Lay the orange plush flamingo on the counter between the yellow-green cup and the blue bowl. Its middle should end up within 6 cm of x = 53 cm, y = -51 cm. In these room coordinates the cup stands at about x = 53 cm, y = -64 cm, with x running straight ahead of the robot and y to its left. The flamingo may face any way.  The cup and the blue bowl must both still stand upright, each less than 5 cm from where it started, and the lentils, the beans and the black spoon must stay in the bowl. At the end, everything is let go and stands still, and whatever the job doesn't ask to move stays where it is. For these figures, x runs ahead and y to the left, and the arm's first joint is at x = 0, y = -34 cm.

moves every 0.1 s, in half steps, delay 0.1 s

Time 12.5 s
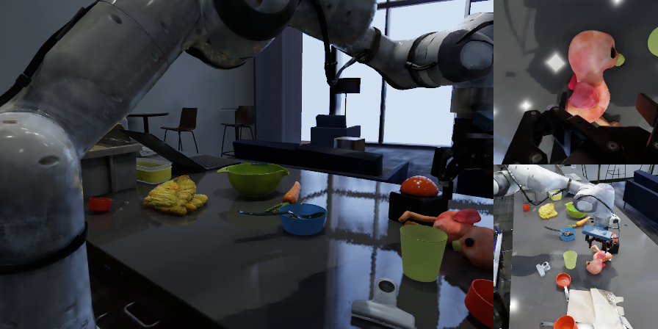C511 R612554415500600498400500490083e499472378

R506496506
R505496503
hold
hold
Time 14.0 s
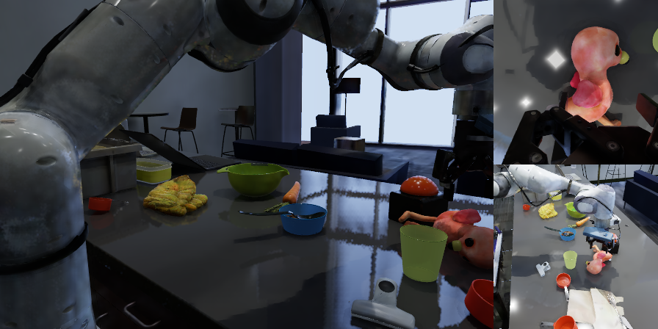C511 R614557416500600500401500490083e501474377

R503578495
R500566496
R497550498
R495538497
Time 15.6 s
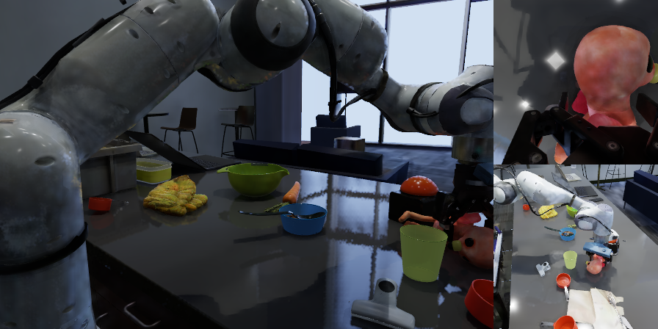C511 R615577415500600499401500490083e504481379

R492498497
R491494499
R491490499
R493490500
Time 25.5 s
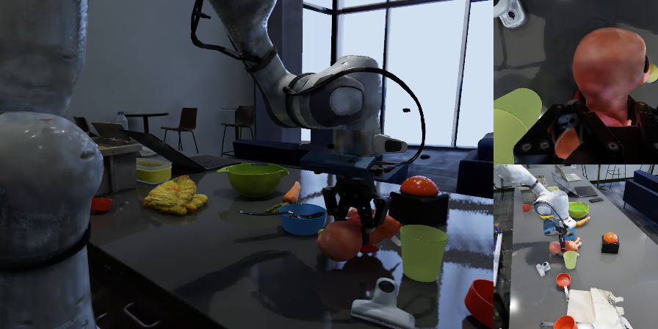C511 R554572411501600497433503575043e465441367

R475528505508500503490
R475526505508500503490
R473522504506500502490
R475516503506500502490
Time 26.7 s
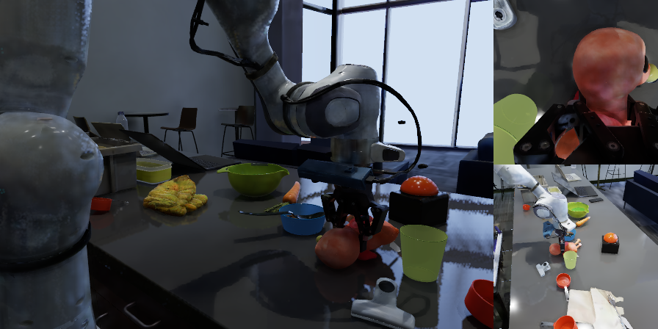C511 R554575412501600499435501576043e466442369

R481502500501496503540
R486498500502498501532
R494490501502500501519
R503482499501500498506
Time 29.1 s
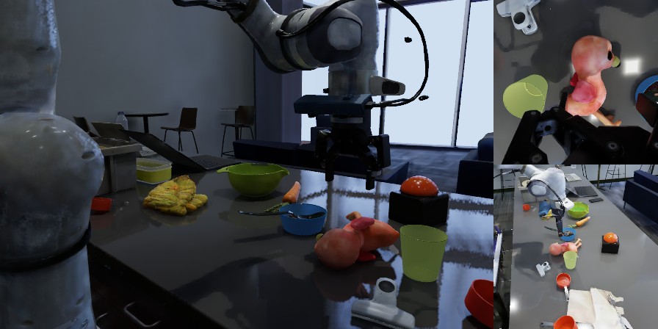C511 R551545412501600500434501575083e454436356

R500506500
R500506500
R502504501
R502504501
R502504501
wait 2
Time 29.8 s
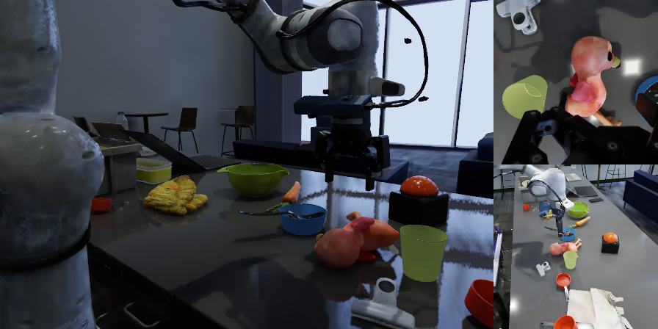C511 R551546412500600499434501575083e454436356

hold
hold
hold
hold
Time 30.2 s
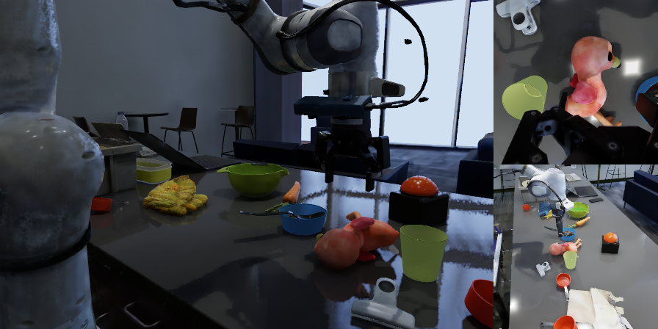C511 R551546412500600499434501575083e454436356

hold
hold
hold
hold
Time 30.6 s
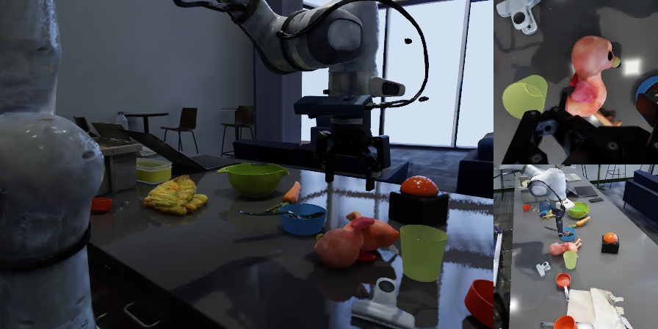C511 R551546412500600499434501575083e454436356

hold
hold
hold
hold
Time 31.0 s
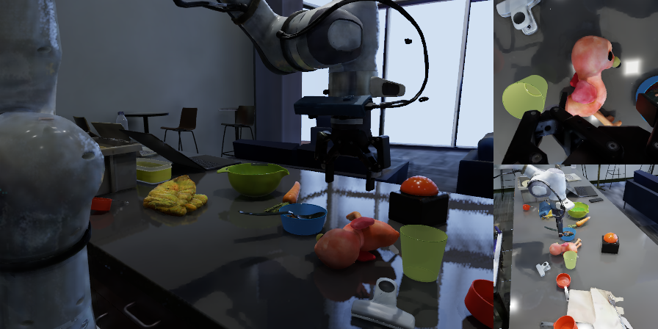C511 R551546412500600499434501575083e454436356

done
